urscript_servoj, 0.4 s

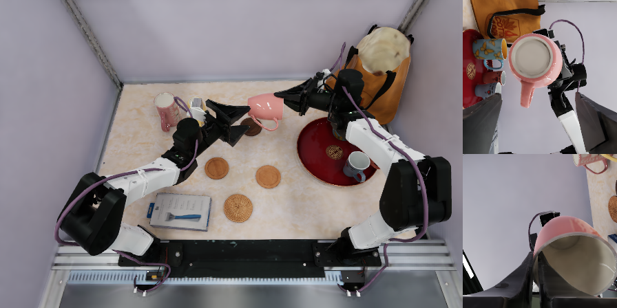R joints 8 92 65 15 -52 93, 400 -97 296, 50 86 -13, -26 1 -96, 6. L joints -34 85 43 42 10 -89, 345 4 262, 72 -69 0, 0 -1 100, 86. Camera -107 17 855, 49 4 -87, 1 -100 -4
servoj([0.1363, 1.5998, 1.1336, 0.2666, -0.9020, 1.6268]) # right
rq_move(237) # right
servoj([-0.5873, 1.4757, 0.7549, 0.7244, 0.1812, -1.5562]) # left
rq_move(3) # left

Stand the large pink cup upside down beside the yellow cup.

servoj([0.1353, 1.5899, 1.1322, 0.2593, -0.8972, 1.6239]) # right
rq_move(255) # right
servoj([-0.6073, 1.5930, 0.8422, 0.7493, 0.1622, -1.5564]) # left
rq_move(0) # left
